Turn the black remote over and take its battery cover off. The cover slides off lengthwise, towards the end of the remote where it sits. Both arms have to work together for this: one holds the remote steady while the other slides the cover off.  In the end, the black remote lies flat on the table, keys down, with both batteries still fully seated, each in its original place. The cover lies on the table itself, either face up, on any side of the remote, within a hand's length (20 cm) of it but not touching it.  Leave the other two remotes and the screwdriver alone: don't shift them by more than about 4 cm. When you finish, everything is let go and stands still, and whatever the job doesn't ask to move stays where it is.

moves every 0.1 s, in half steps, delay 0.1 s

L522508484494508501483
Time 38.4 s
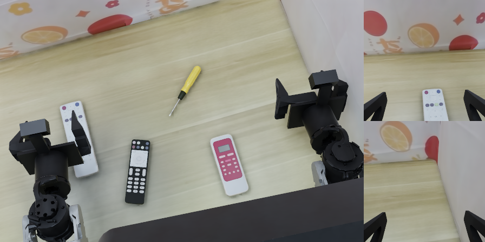C573 R561712338485538591599501516089e583698181 L438710317482537591598499520085e474699160

R496496501 L543512470488514500483
R496496501 L557520458486516499491
L554522456490512500500
L554522456490512500500
L536512471494508501500
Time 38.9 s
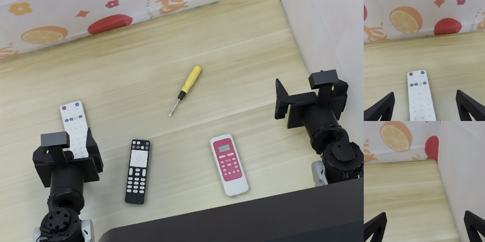C573 R561712338485538591599501516089e583698181 L450715308491546589599499510071e473695153

L534514472494508501500
L543518468494510501500
L551522459491512502500
L538512473494508501500
L536520471494508501500
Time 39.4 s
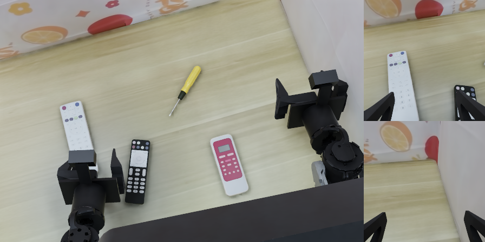C573 R561712338485538591599501516089e583698181 L462721298499553585600500502071e473690144

L543524470494510501500
L546528464492510500500
L536520474494508499500
L522524480496504501500e482490486
L517526487498504502500e479494492
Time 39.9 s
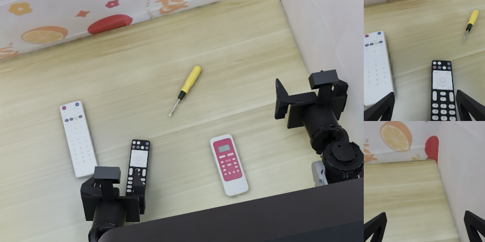C573 R561712338485538591599501516089e583698181 L470726291503557582600500496071e472686139

L513526488
L514522491
L513516494500502500500
L509514496
L505512497
